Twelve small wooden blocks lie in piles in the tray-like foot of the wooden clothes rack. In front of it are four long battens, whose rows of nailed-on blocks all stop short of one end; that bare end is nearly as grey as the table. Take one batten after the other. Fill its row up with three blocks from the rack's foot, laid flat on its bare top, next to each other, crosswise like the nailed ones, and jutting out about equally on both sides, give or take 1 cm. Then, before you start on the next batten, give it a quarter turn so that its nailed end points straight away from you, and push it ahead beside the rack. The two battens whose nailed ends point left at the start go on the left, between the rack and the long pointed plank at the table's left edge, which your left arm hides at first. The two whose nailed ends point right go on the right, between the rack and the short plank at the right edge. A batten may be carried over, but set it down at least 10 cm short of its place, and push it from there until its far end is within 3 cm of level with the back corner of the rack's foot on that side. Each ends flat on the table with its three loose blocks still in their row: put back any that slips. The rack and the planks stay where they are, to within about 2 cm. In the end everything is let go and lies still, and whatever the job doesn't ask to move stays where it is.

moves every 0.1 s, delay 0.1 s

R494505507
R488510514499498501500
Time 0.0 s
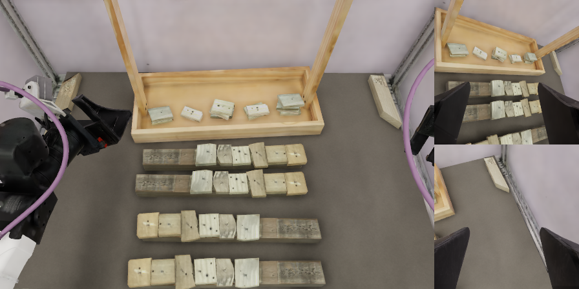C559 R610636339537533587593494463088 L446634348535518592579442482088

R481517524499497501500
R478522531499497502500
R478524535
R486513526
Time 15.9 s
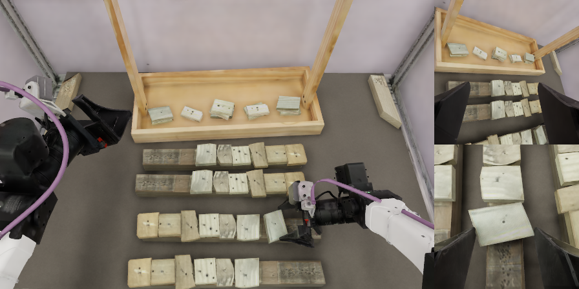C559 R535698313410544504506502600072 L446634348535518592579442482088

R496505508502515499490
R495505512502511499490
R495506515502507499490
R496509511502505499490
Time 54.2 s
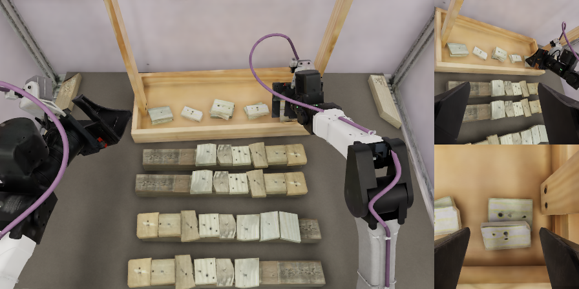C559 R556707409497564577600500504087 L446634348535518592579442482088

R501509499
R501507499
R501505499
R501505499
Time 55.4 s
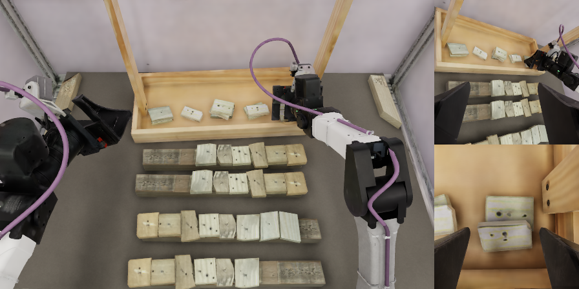C559 R556709409497563577600501503087 L446634348535518592579442482088

hold
R499501499499500500460
R499501499499500500460
R499501499499500500460
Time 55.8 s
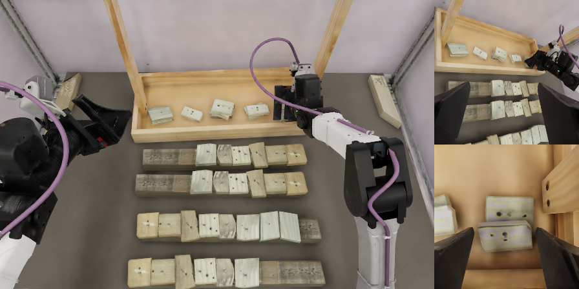C559 R556709409497563577600501503072 L446634348535518592579442482088

R499501499500500500460
R500500499500500500460
R500501499500500500460
R500484501503500500490
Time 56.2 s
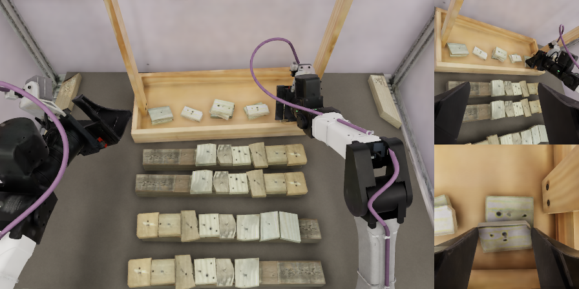C559 R556709409497563577600502503066 L446634348535518592579442482088

R499468503506500501490
R499460501506500501490
R499453499506500501490
R498435495505500501490
R497420491505500501490
R498428493506500501490
R497425485505495501490
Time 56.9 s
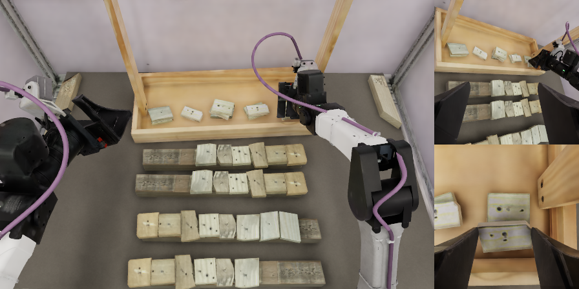C559 R556699407497564577600502503066 L446634348535518592579442482088

R495429474503490500490
R495442460500484499490
R496453451498480498490
R497467456498481497490
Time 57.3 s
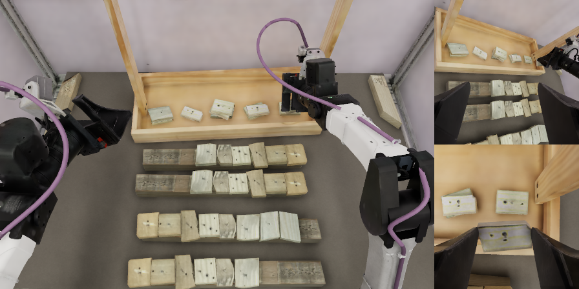C559 R555686398489563576599503512066 L446634348535518592579442482088

R497479457497479496490
R499487455497477495490
R500490460497480496490
R499485458498478496490
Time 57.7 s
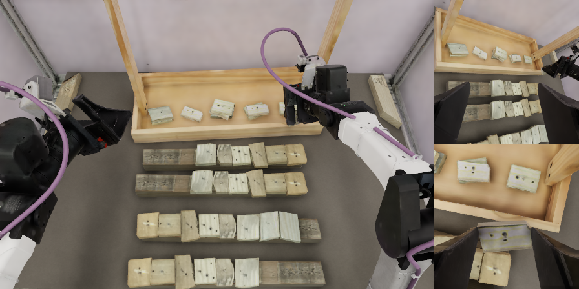C559 R554685387479568570596502527066 L446634348535518592579442482088

R498480458500477496490
R498481463500480497490
R498483458499478496490
R498485457499477496490
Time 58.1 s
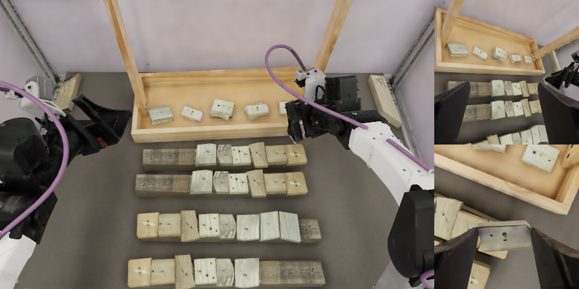C559 R554685377469572562590501543066 L446634348535518592579442482088

R498489460499479496490
R498490455498478495490
R498489454499476495490
R498490459499479496490
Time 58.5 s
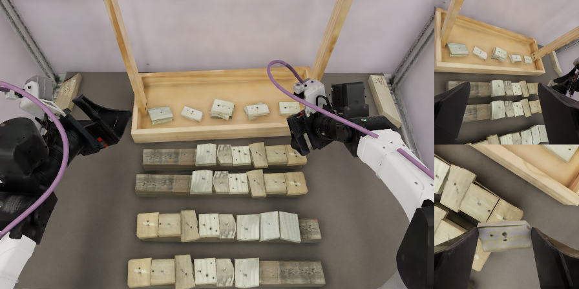C559 R553685366462575554581500558066 L446634348535518592579442482088

R499490455499478496490
R499491452498477495490
R499493457498480496490
R499493453498478495490
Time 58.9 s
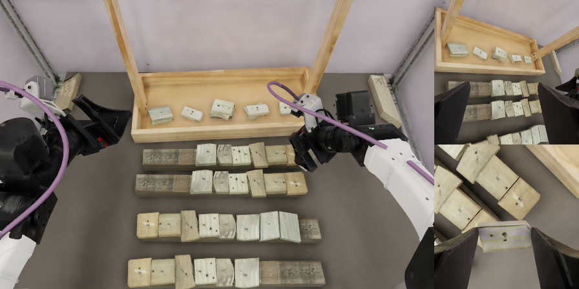C559 R553684355457579544570498572066 L446634348535518592579442482088

R498493451498476495490
R498495455498479496490
R498495451498478495490
R498495449498477495490
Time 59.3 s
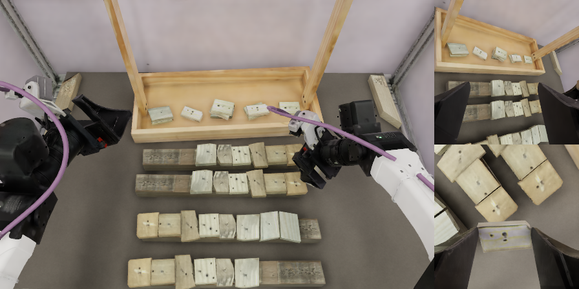C559 R554684343455582534555496583066 L446634348535518592579442482088

R497496454498479496490
R495496451498477496490
R495498448498475495490
R496500453497478496490
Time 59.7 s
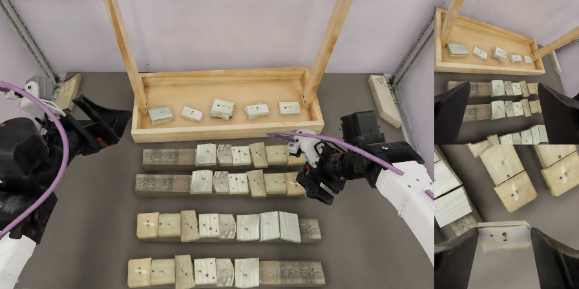C559 R554685331455586525540495592066 L446634348535518592579442482088

R496508453495479496490
R497514458494481496490
R497520458492481495490
R498513467494486497490
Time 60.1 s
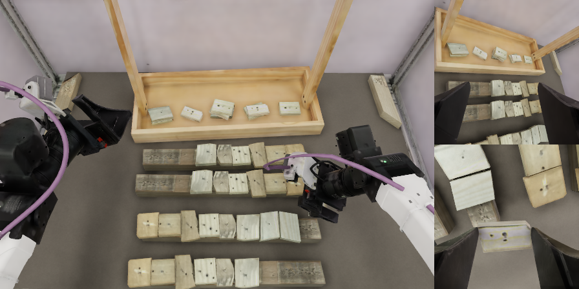C559 R553689320455589513524498597066 L446634348535518592579442482088

R499510477497489498490
R500511484499493499490
R500513486499493499490
R499511489501494499490
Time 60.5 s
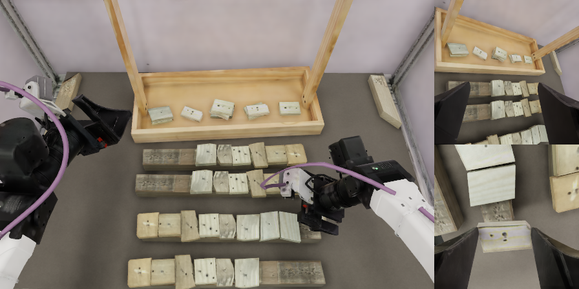C559 R553695315457590506518502598066 L446634348535518592579442482088

R499506493502495500490
R498505495502496500490
R499504496502496500490
R499505496502496500490
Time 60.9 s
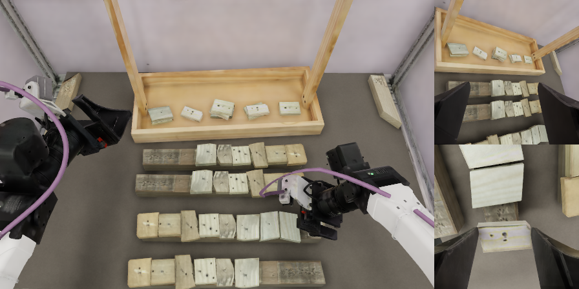C559 R553697315457590505516502599066 L446634348535518592579442482088

R499506495501496500490
R499506495501497500490
R499503496500497500490
R499501496500497500490
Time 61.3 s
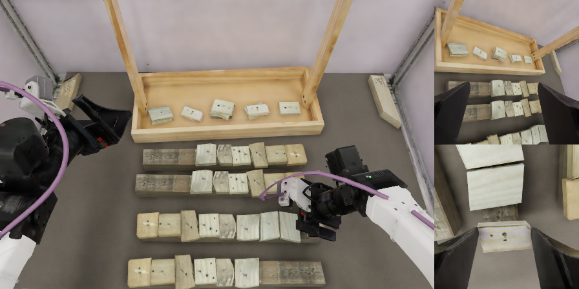C559 R553700315456590506516501599066 L446634348535518592579442482088

R499499495500497500490
R499499495500497500490
R499499494499497500490
R499499494499497500490
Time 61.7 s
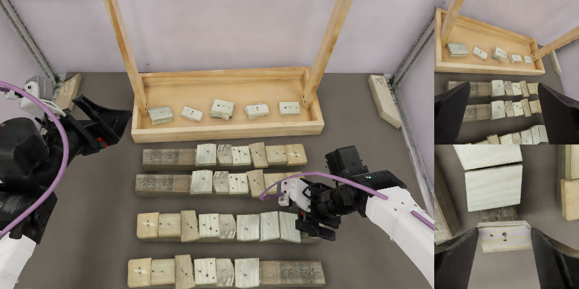C559 R553700315456590507516500599066 L446634348535518592579442482088

R499499494499497500490
R500499494
R500499494
R500499495
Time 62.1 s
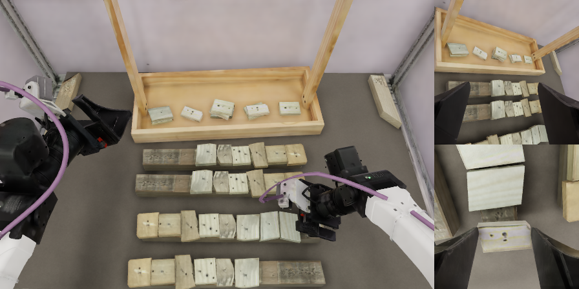C559 R553700314457590506513500599066 L446634348535518592579442482088

R500499497
R499499498
hold
hold
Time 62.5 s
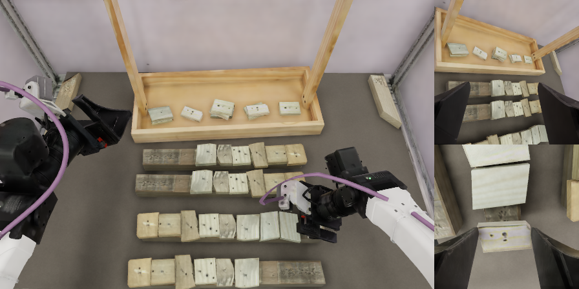C559 R553700313457590505513501599066 L446634348535518592579442482088

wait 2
R496504501
R493508501
R493508501
R494508504
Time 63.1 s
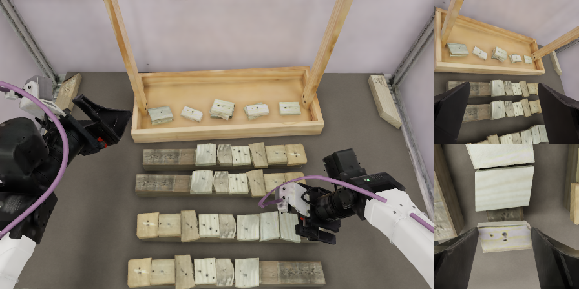C559 R552701312457590504511501599066 L446634348535518592579442482088

R495508506
R495510506
R495511505
R495511505
